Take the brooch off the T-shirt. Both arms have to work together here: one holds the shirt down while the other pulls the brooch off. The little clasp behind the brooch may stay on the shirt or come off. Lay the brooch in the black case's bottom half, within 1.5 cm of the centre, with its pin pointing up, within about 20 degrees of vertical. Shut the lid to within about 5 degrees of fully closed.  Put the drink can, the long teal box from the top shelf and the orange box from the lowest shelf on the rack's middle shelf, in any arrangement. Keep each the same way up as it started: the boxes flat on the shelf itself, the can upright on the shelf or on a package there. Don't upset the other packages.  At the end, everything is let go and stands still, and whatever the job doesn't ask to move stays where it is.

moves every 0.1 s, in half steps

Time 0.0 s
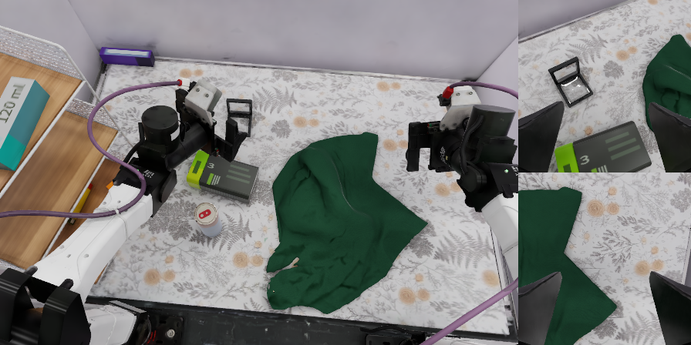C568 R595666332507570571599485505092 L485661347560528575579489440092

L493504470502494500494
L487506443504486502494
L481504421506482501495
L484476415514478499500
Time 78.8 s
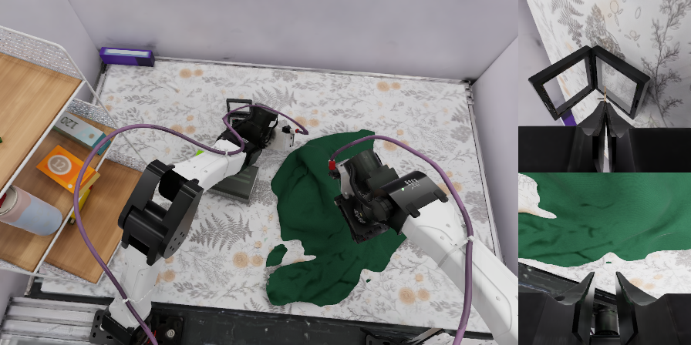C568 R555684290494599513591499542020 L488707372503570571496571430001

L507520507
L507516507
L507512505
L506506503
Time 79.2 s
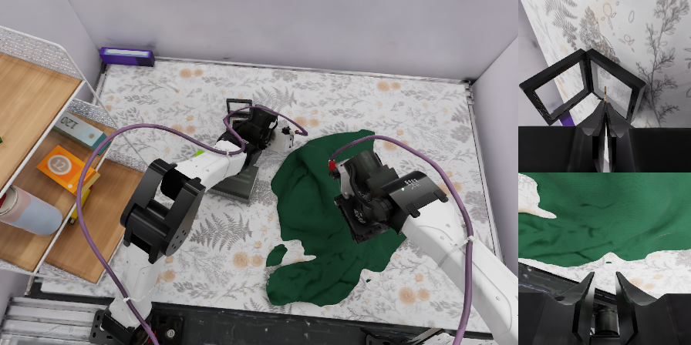C568 R555684290494599513591499542020 L488709372503570571496571430001

L507502505
L504504504
L506504503
L504504504
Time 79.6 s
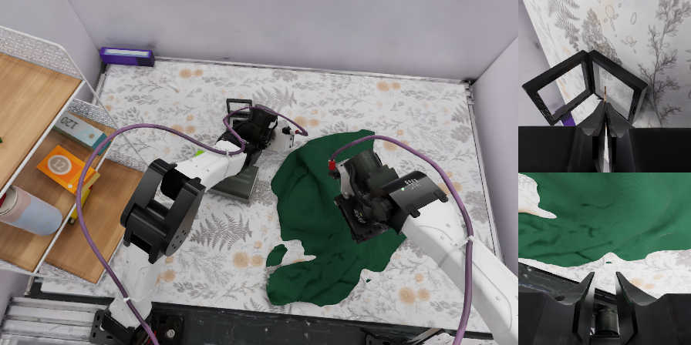C568 R555684290494599513591499542020 L488708373503570572495572430001

L504504502
L502504500
hold
hold
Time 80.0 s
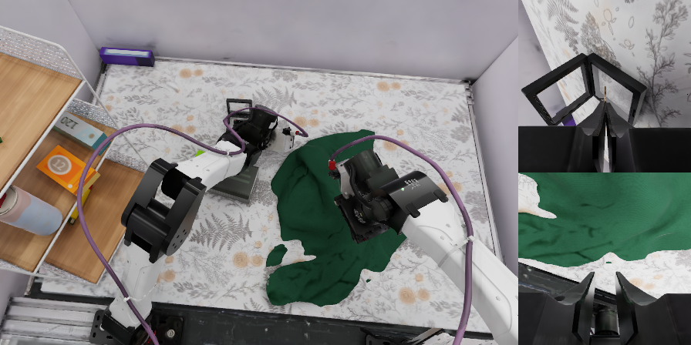C568 R555684290494599513591499542020 L489709373504570572494572431001

hold
L500500500498500500514
L500502500498500500512
L500500500498500500510
hold
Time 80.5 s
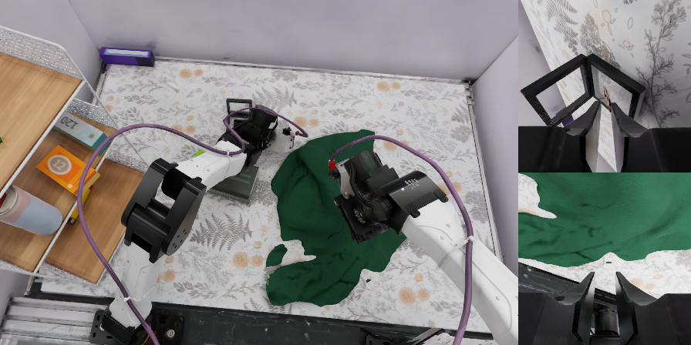C568 R555684290494599513591499542020 L489709373504570571494572430013

hold
hold
L497494494
L499490488
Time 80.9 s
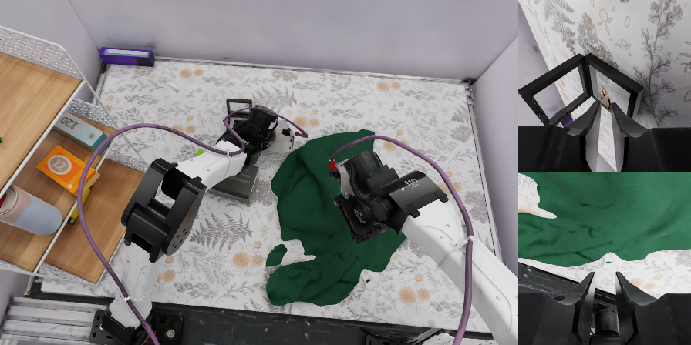C568 R555684290494599513591499542020 L489709373504570571494571430013

L499470486506498499500
L499450484512498499500
L501416486520500496500
L508372497532500493500
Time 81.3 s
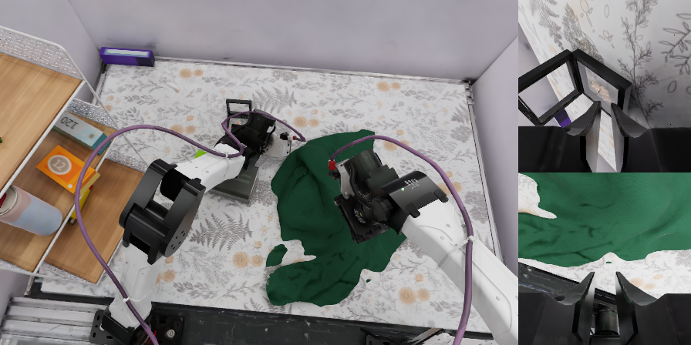C568 R555684290494599513591499542020 L487711370503572570493569428013

L508374505532498493500
L513392509530498493500
L514426505522500494500
L512454499514500497500
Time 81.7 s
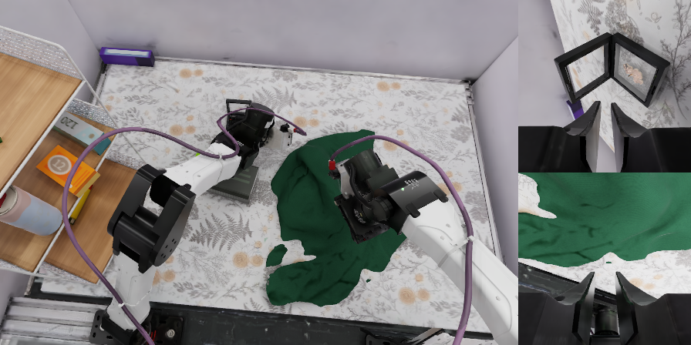C568 R555684290494599513591499542020 L486700372504565576495576435013

L512460495510502497500
L512458497512500497500
L512460497510500497500
L510462501510500497500
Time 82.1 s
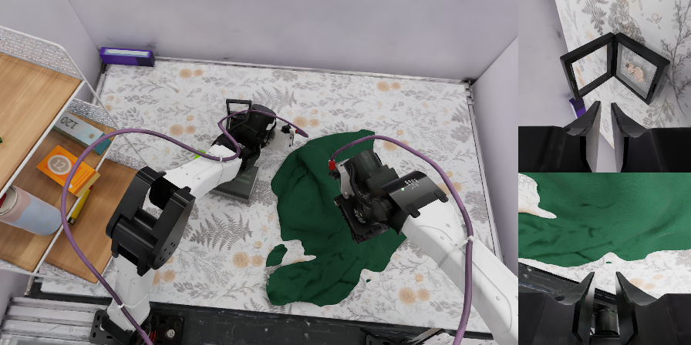C568 R555684290494599513591499542020 L488698371504563578495578437013

L504474504508500497500
L498490504
L496504500
L496510498
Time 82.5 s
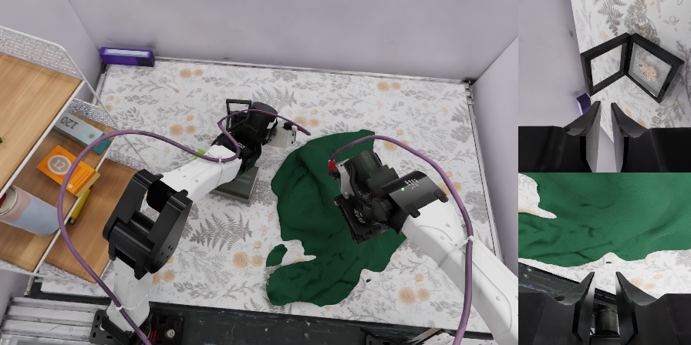C568 R555684290494599513591499542020 L489694371505560580496580440013

L496510498
L498508500
L498508500
L498508500
L498508500
L500508498
L502506498
L502506498
L500506500
L498506500
L500506500
L500506500
L502482518498508500500
L503456538498514500500
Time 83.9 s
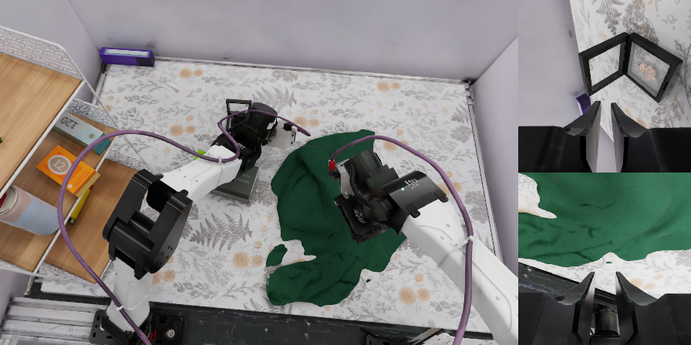C568 R555684290494599513591499542020 L488694371505560580495580440013

L507452562498514500500
L507450582500512498500
L506476586498508500500
L503514574492506503500
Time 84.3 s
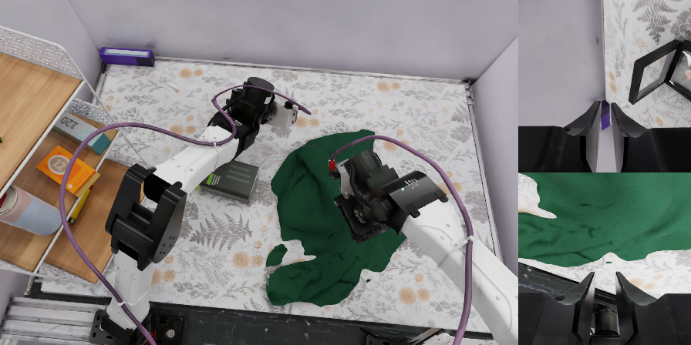C568 R555684290494599513591499542020 L490684383509557581494582443013

L502534566488506505500
L502532564490504503500
L501530556494504501500
L498532550
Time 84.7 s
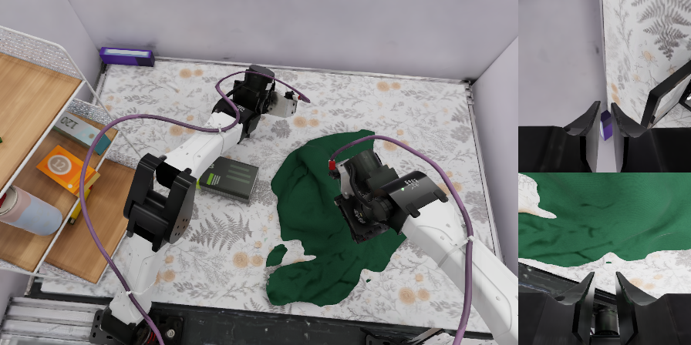C568 R555684290494599513591499542020 L490689392509560579492580441013

L499544532
L500550524
L500538496
L500518478500502498500
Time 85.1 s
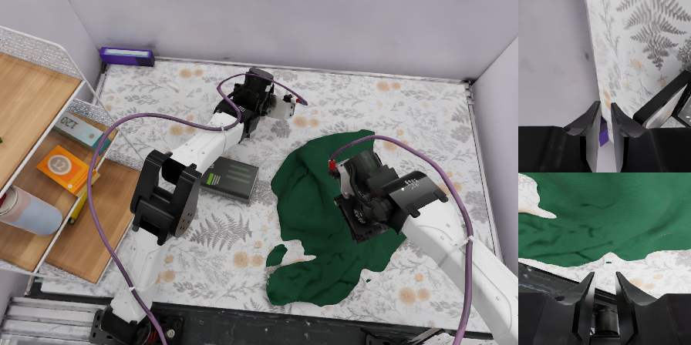C568 R555684290494599513591499542020 L490696394509562578491578438013

L497502462500500498500
L495498446
L495502440492498501500
L501504438490496499500
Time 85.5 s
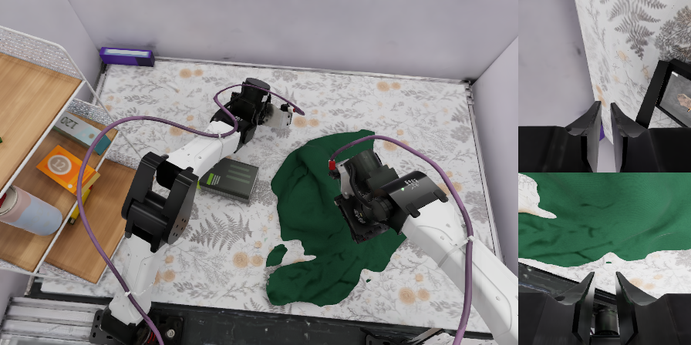C568 R555684290494599513591499542020 L488699387509564577489577437012

L503500442492494497500
L503488446495492494500
L502482450499492494500
L500482454499490494500
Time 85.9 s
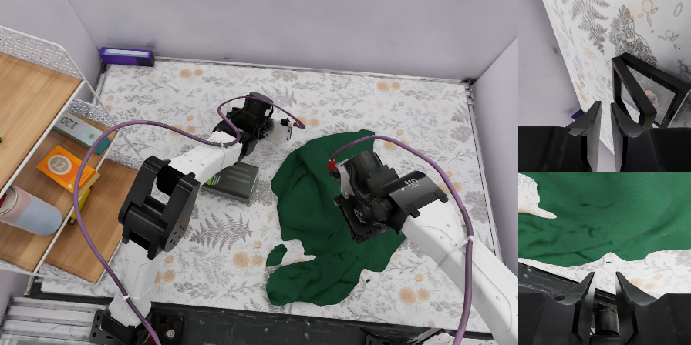C568 R555684290494599513591499542020 L488704378506569572489573432012

L500490460501490494500
L503498464501492492500
L504492478505494492500
L505478492507494491500
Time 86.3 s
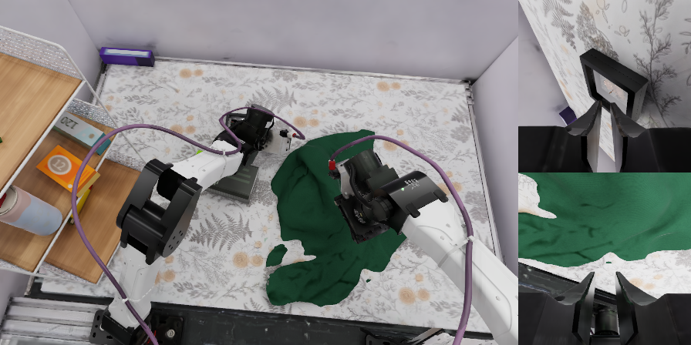C568 R555684290494599513591499542020 L487708372504571570490570430012

L508430495509494491500
L507394487507496491500
L507398487507496493500
L507412491507498493500
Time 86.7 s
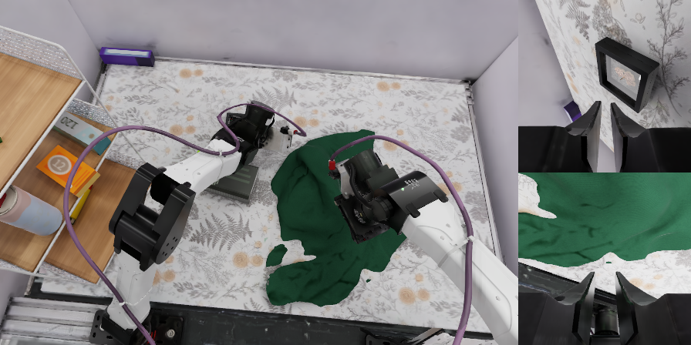C568 R555684290494599513591499542020 L487700371505569572491572431012

L508442497505496493500
L506470499
L506476499
L508472503504498496500
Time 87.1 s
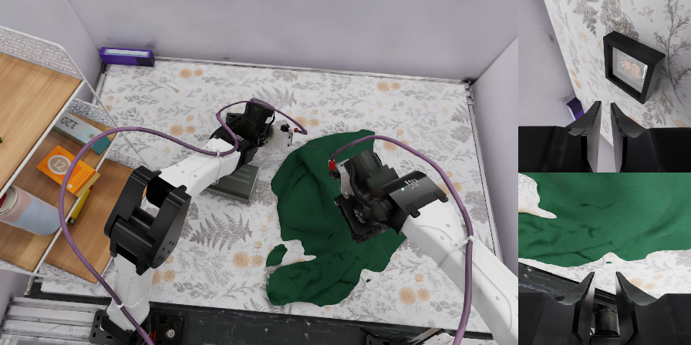C568 R555684290494599513591499542020 L487698370505570571492572431012

L508472505506498495500
L507474505506498495500
L504480504
L502484502
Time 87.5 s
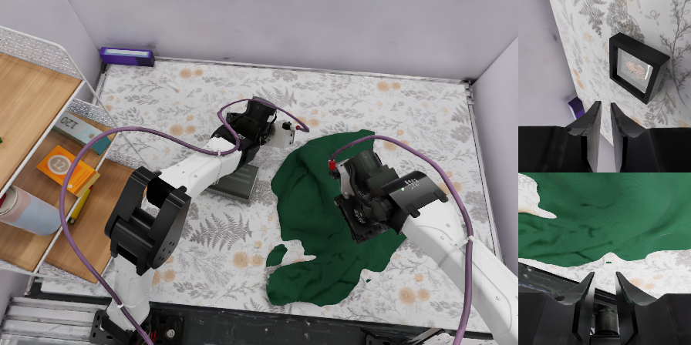C568 R555684290494599513591499542020 L488696371505569572493573431012

L500486502
L500490502
hold
hold
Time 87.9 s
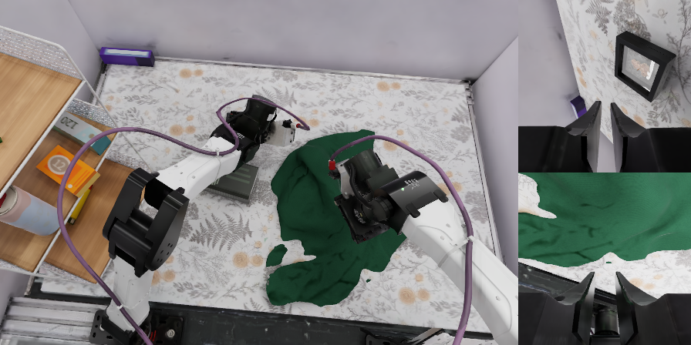C568 R555684290494599513591499542020 L488694371505568573494573432012

hold
hold
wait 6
R500500500500500500540 L499478488500502500540
R500500500500500500540 L498454478500500500540
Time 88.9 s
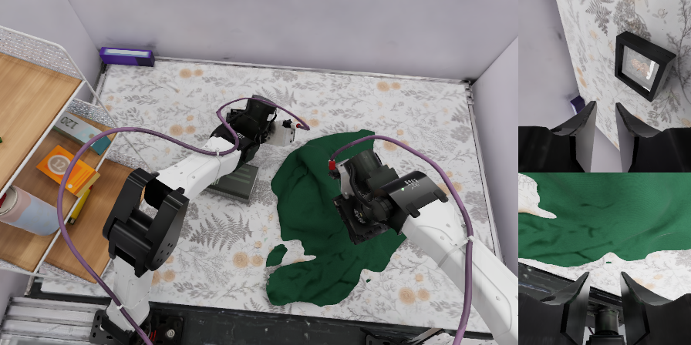C568 R555684290494599513591499542044 L488694371505568573494573432036

R500500500500500500539 L497434468500500500540
R500500500500500500512 L497428464500500500521
R500500500500500500508 L497440466498500500516
L496470474496500502506
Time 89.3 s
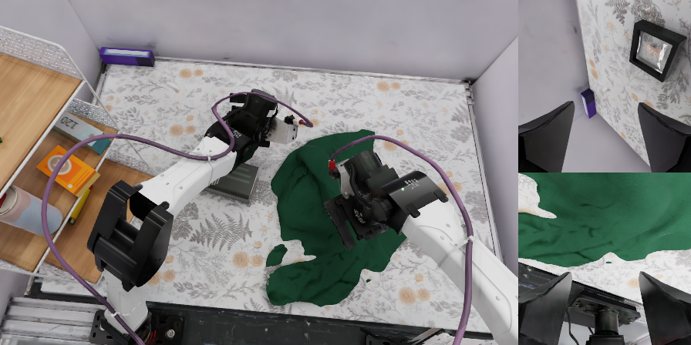C568 R555684290494599513591499542070 L488682367507566575494575434070

L494486478494498503500
L494492480494498503500
L494486480494498503500
L497478484
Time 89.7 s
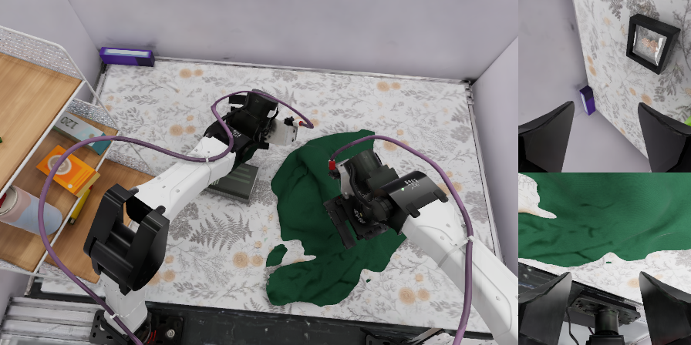C568 R555684290494599513591499542070 L488681365506568573493573432070

L497472486
L497474486
L497480486
L497484486
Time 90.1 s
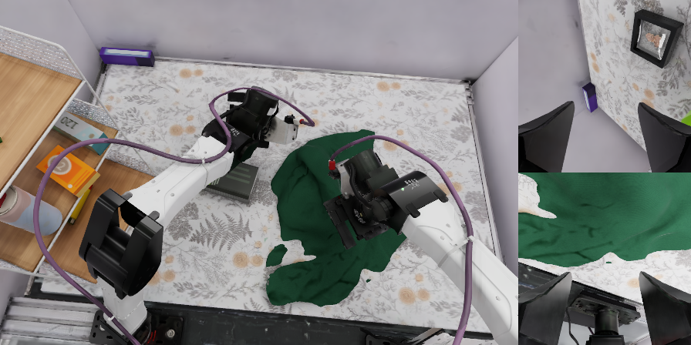C568 R555684290494599513591499542070 L487677364506568573493574433070

L499490490
L499494492
L499496494
L499498494
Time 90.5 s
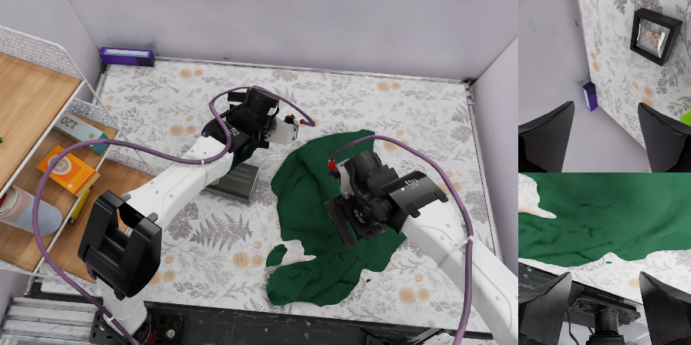C568 R555684290494599513591499542070 L487676363506568573493573432070

L500496496
L500496496
L500496498
hold
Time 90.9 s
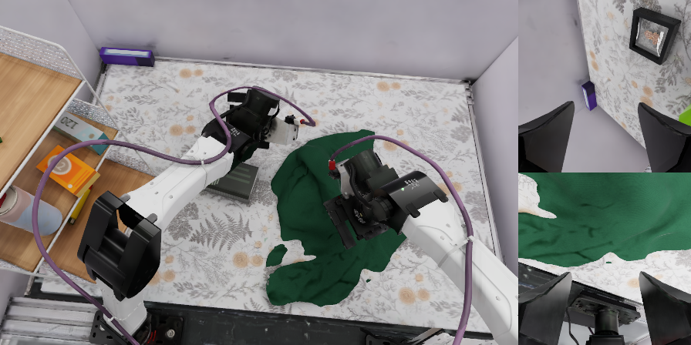C568 R555684290494599513591499542070 L487676362505568573493573432070

hold
hold
hold
hold
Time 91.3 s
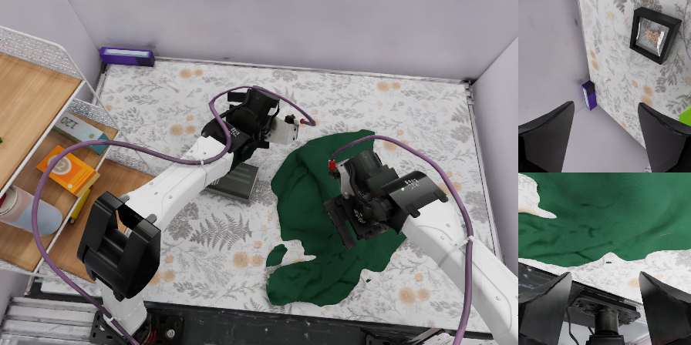C568 R555684290494599513591499542070 L487676362505568573494573432070

hold
hold
hold
hold
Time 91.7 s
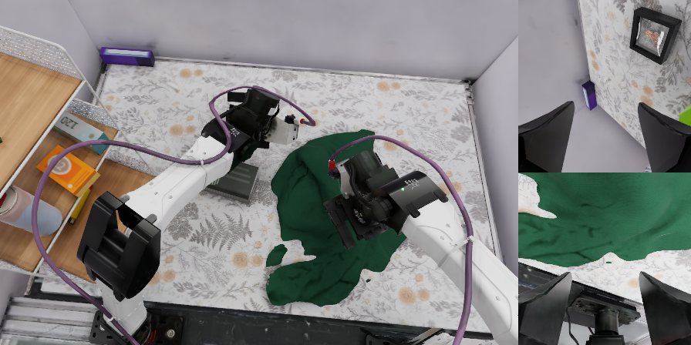C568 R555684290494599513591499542070 L487676362505568573494573432070

hold
hold
hold
hold
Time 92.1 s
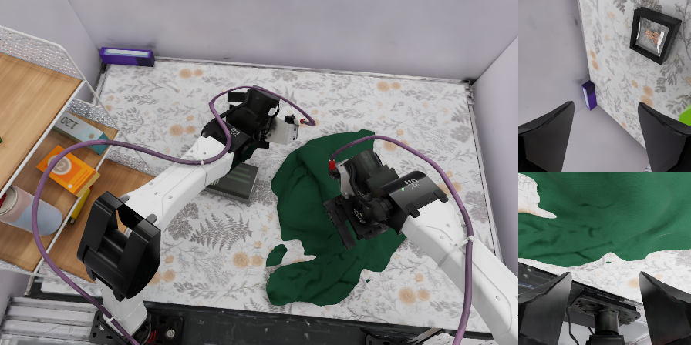C568 R555684290494599513591499542070 L487676362505568573494573432070

done
